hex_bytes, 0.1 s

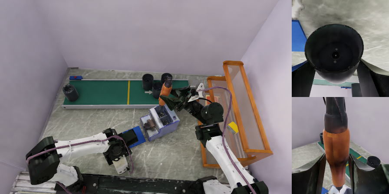R 97 615 423, -79 -25 57, 58 2 81, 38. L -147 924 294, -7 99 14, -87 1 -49, 69. Camera 985, 2 84 54, 100 -2 0

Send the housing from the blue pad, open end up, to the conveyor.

800800800800800800C537FC7DB7B987F863765622
